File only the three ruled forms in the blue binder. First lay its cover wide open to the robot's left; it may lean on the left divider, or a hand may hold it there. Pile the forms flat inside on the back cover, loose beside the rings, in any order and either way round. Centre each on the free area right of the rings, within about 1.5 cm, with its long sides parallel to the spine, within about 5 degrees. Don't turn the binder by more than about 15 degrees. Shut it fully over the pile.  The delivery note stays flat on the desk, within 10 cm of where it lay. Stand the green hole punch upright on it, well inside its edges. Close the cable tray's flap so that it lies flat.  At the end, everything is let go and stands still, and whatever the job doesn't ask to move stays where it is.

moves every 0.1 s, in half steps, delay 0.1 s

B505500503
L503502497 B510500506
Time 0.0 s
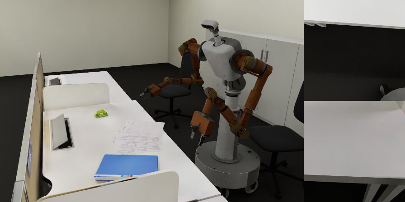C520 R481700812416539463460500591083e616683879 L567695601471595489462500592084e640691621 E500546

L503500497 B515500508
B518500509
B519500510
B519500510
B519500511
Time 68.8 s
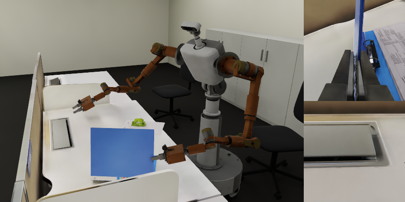C520 R353699729413540470467500594083e468681818 L504684536403524500506523597000e641687584 E500546

L499500480516500499500
L498502474520500499500
L498502472523500499500
L498500482514500497500
L498504482516500499514
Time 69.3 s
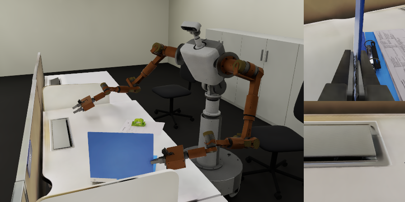C520 R353699729413540470467500594083e468681818 L503685530403525505507507600000e638684579 E500546

L498512479523500499509
L496510478524500500500
L494508477523492502504
L494508474525484503505
L497504483515488503500
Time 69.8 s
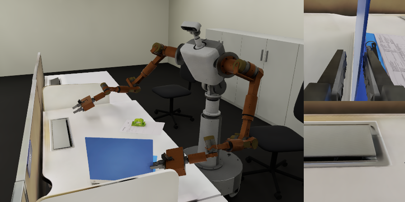C520 R353699729413540470467500594083e468681818 L502687524403524505501485599014e635684578 E500546

L495504487514484505505
L495504479518474505505
L493506478520472506506
L493506478519472508505
L494508477520472509506
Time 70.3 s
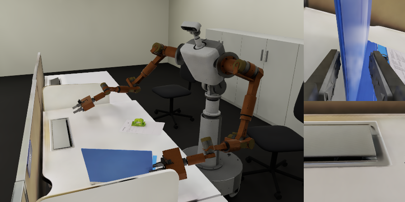C520 R353699729413540470467500594083e468681818 L501688518403519487481469593023e632687585 E500546

L496508478521474512500
L496508478521474512505
L494508477522474510500
L494508477522474510506
L494506477521472512505
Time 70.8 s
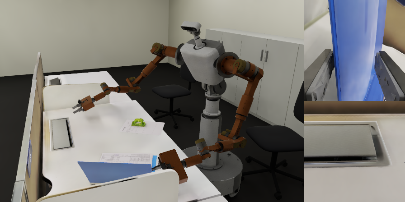C520 R353699729413540470467500594083e468681818 L500691512406515468465450580032e626691596 E500546

L502508480521478512516
L508510481519484511514
L508508489511490505500
L512500504
L521496512
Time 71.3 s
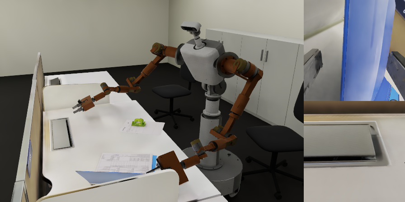C520 R353699729413540470467500594083e468681818 L501692508411513456459437565050e618693607 E500546

L523496513
L525498513
L518500510
L511476544497510486476
L509450579494520474476
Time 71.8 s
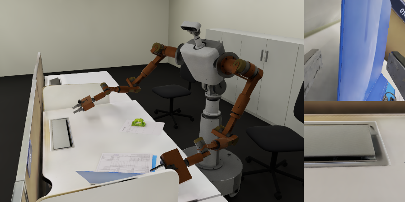C520 R353699729413540470467500594083e468681818 L506690512411515457458438566042e620694610 E500546

L509442592491522472492
L512442591491522472500
L512442591492524470500
L511442590492524470500
L507466549494512484500
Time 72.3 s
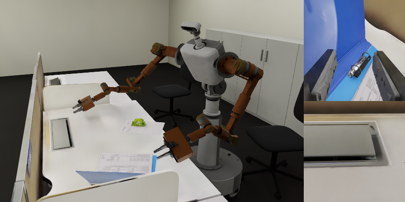C520 R353699729413540470467500594083e468681818 L509674539411539476459456580027e621694610 E500546

L502488511
hold
hold
hold
L494506501e497498498
L479514502501504496500e485496494
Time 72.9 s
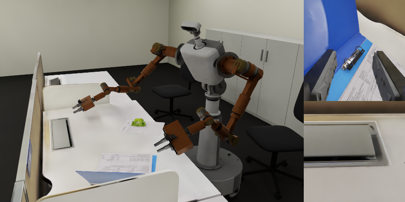C520 R353699729413540470467500594083e468681818 L509672540411540477460458581027e618693607 E500546

L459530506500508490500e469490488
L440538509499510487500e455486484
L426548515498514482500e445480481
L414554518496518478500e433474478
L408558524497520476500e426468477
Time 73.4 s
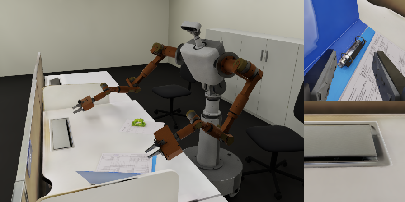C520 R353699729413540470467500594083e468681817 L496683543415551485462463585027e610690604 E500546

L406558527496520475500e419462476
L409558529492522473500e418454474
L415556528492526470500e413446474
L423550527490526469500e413440474
L434542525490526469500e417434476
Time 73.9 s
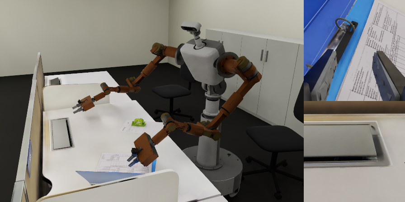C520 R353699729413540470467500594083e468681817 L471702551432573498475479594027e587677597 E500546

L447538519490524469500e421430477
L461530514490524469500e426428480
L473522511489522470500e432426482
L483514503489520473500e440428485
L492510497489518473500e446430487
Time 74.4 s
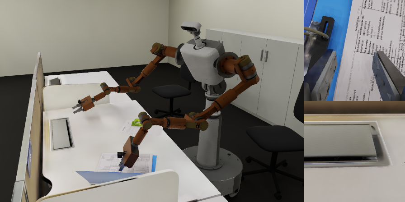C520 R353699729413540470467500594083e468681818 L462711555456590503492493599027e569659592 E500546

L499502494493516475500e453434487
L505496493494514481500e462442491
L508496491494510484500e473456493
L507498493496506488500e479464495
L503496495497504493500e488478496
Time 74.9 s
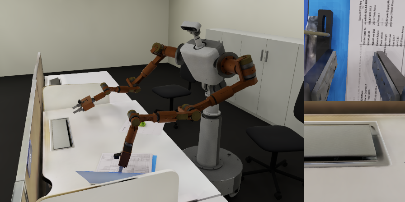C520 R353699729413540470467500594083e468681818 L463712553471596502501499600027e560647590 E500546

L500496497e496492499
hold
hold
hold
hold
L506506502500500500491
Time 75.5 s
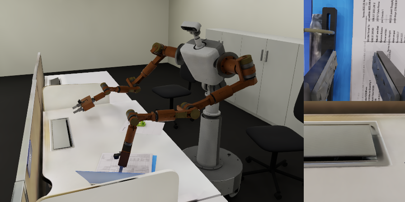C520 R353699729413540470467500594083e468681818 L463712553474596501503500600027e559644590 E500546

L509514504500498500491
L512516504
L509518501
L503518499
L500516500
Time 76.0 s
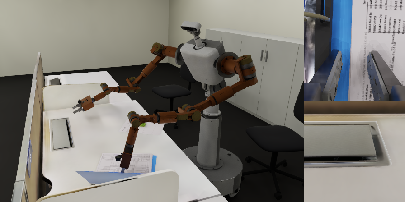C520 R353699729413540470467500594083e468681818 L466715553474597500502500600019e560647590 E500546

L500510500
L501504498500500500481
L500500500500500500481
L500500500500500500492
L501500498500500500492
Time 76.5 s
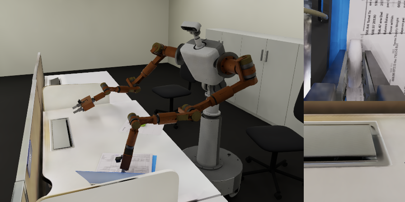C520 R353699729413540470467500594083e468681818 L466717553474597500502500600009e560647590 E500546

L501500498500500500492
L503492499
L507486500
L508490498
L509496497500502500492
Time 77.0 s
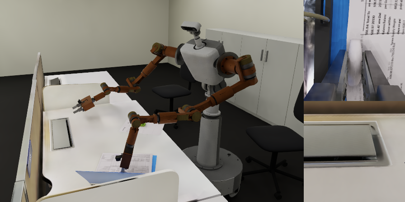C520 R353699729413540470467500594083e468681818 L466715553473596500502500600009e561648590 E500546

L509498497500504500492
L507498497
L507500497500504500492
L506498499
L504498498
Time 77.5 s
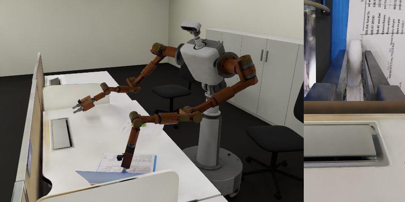C520 R353699729413540470467500594083e468681818 L468714553474596501505501600009e562650590 E500546

L504498498500502500492
L504498498
L504500498
L505500496
L503500495
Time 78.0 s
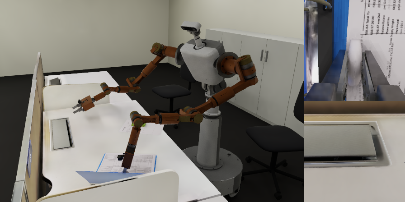C520 R353699729413540470467500594083e468681818 L468714552474596501506501600009e563650589 E500546

L503498495
L503498495
L503498495
L502500497
hold
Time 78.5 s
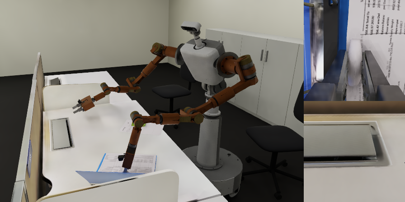C520 R353699729413540470467500594083e468681818 L469713551474596501506501600009e563651589 E500546

hold
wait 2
L500500500500500500514
L501500498500500500506
hold
hold
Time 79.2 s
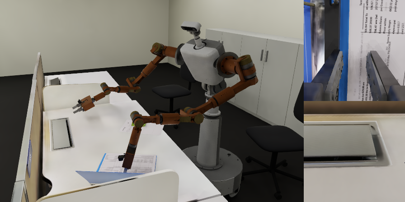C520 R353699729413540470467500594083e468681818 L469713551474596501506501600016e563651589 E500546

hold
hold
hold
L500484500
L500468500
L537450496505492513540
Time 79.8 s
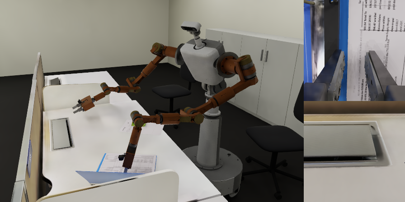C520 R353699729413540470467500594083e468681818 L470711551474597501507500600015e567655589 E500546

L575440494509482526540
L601452492510478528524
L596448491511478530500
L558472494506488516500
L518498498
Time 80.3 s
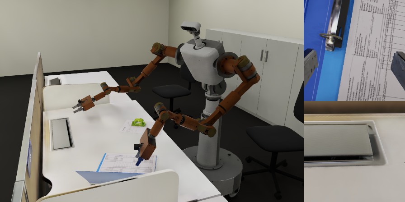C520 R353699730413540470467500594083e468681818 L487697550453588503493493599057e582671590 E500546

hold
hold
L495500504504500505500e502504504
L483498510511496520500e511516515
L474494513521492537500e523532533
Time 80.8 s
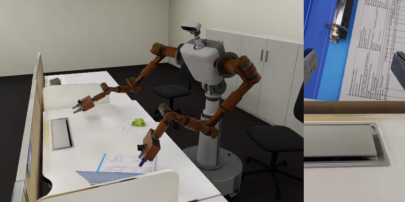C520 R353699728413540470467499594083e468681817 L488696550449586504491490599057e586674591 E500546

L477488508526486550500e535544548
L489478488529476559500e545552561
L514474459531464563500e553554571
L548474424530454562500e557552576
L584482400524448556500e558546577
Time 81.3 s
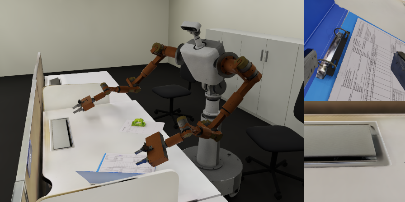C520 R353699729413540470467499594083e468681818 L487689542409542502482456588057e597686607 E500546

L615494390520444548500e555538575
L628506396515448537500e548530567
L613512418511458527500e538520551
L573510451505474513500e523510530
L530506485502492504500e509504511
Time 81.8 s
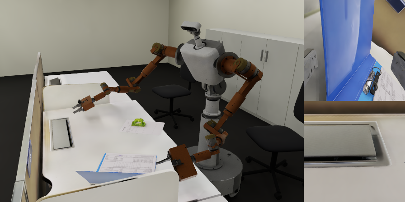C520 R353699729413540470467499594083e468681818 L514689519406515468466438571057e608693621 E500546

L506500499
hold
hold
hold
L490502493
L480506486
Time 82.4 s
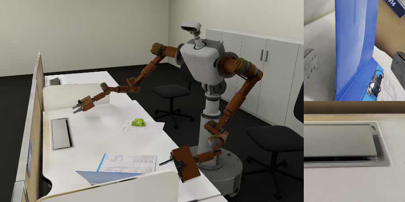C520 R353699728414540469467499594083e468681817 L516689518407514466466437570057e609693622 E500546

L477506484502498501500
L479504481
L480504483e500498478
L479502485e502498477
L478504487502500501500
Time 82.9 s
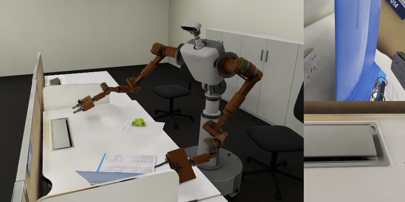C520 R353699728413540470467499594083e468681817 L509690514407513466466437570057e605692617 E500546

L476506486
L476504486
L475502487
L475502487
L476504486
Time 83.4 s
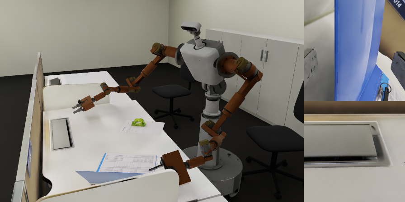C520 R353699728413540470467499594083e468681817 L503692511407513466466436569057e603691614 E500546

L479504488503500500500
L479498495497504498481
L474494502491506496481e502496480
L473496503491506496493
L486496512485514494492
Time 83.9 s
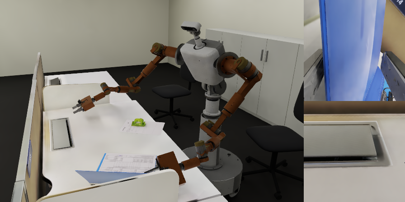C520 R353699729413540470467499594083e468681817 L497692509406514469467440573040e602689609 E500546

L501492520480518493493
L504494515486514495500
L502496514487514494493
L504494515485514494493
L504494515485514494500
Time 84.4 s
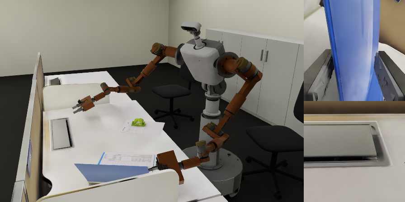C520 R353699729413540470467499594083e468681817 L496691513403515479474452584029e605689604 E500546

L503498509491510496500
L501498508491508496494
L502496511488510496494
L504496512491510496500
L503498509491508496500
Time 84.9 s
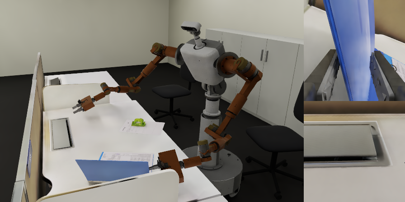C520 R353699729413540470467499594083e468681817 L497690516402517487481462591023e607689600 E500546

L501498508491508496500
L501498506496506499500
L501498506496506499495
L503498507494506498495
L504498505494506498500
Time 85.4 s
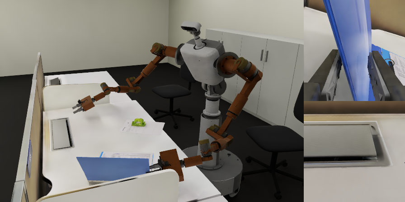C520 R353699729413540470467499594083e468681817 L497689518402519492486469594019e609688597 E500546

L503500507495506497500
L501500506495506497500
L502500504496506499500
L502498504496506499500
L502498504497506498500
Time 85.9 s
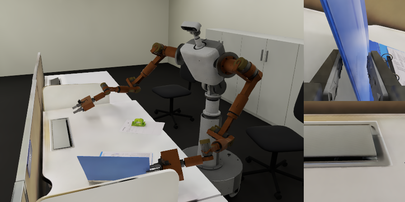C520 R353699729413540470467499594083e468681817 L498689520402520497491474596018e610688595 E500546

L502498504496504499500
L502498504496504499500
L501500506497506498500
L502500504497506498500
L502498504496504499500
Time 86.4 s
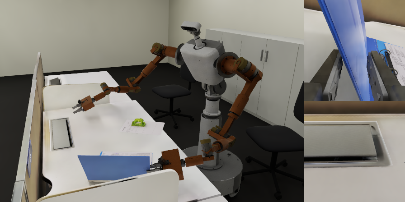C520 R353699729413540470467499594083e468681817 L499689521402522500495477597018e611688593 E500546

L501498506496504499500
L499500504496506499500
hold
hold
hold
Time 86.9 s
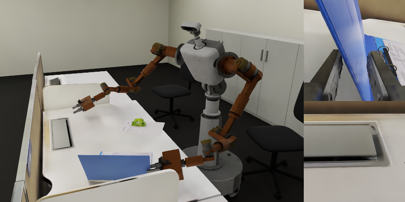C520 R353699729413540470467499594083e468681817 L499689522403522503498480598018e612687592 E500546

hold
L497498500507500500500
L494498501513500502500
L496498499514500505500
L496500499512500504500
L496500499512500504500
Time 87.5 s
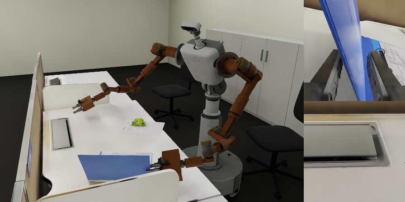C520 R353699729413540470467499594083e468681817 L498689522402520505499471596018e610687591 E500546

L494498501514500505500
L494498501514500505500
L496500499512500504500
L497500500508500503500
L497498500508500503500
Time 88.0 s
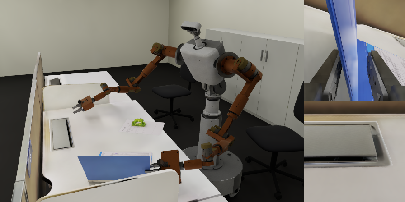C520 R353699729413540470467499594083e468681817 L497689522402517507500461592018e609686591 E500546

L496498499512500504500
L496500499514500505500
L496500499514500505500
L497500500509500501500
hold
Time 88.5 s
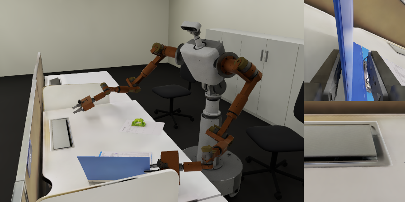C520 R353699729413540470467499594083e468681817 L496689522401513508501452588018e608685591 E500546

hold
hold
hold
L501500496500500500491
L499504492500500500491
L499504492500500500494
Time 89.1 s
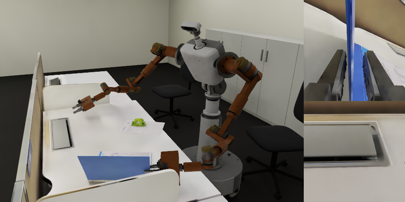C520 R353699729413540470467499594083e468681817 L496689522401513508501451587011e607685590 E500546

L500504493
L501502496
hold
hold
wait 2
L500500500500500500496
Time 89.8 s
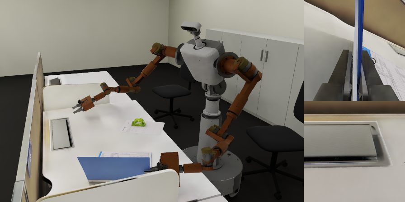C520 R353699729413540470467499594083e468681817 L496690521401513508501451587004e607685589 E500546

hold
hold
hold
hold
L503496500494500501500
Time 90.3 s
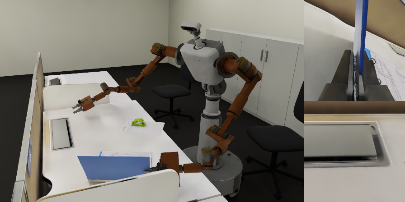C520 R353699729413540470467499594083e468681817 L496690521401513509501450587000e607685589 E500546

L506494502490500500500
L508496503490500500500
L508496503492500501500
L508494503490500500500
L508494503490500500500
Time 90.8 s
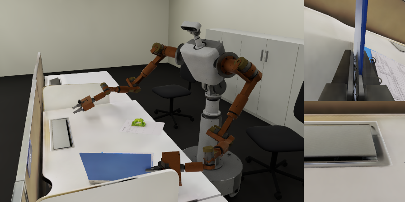C520 R353699729413540470467499594083e468681817 L498688521401513508502459591000e609686590 E500546

L508496503491500499500
L508496503491500499500
L509496501490500500500
L509496501492500501500
L508496503490500500500
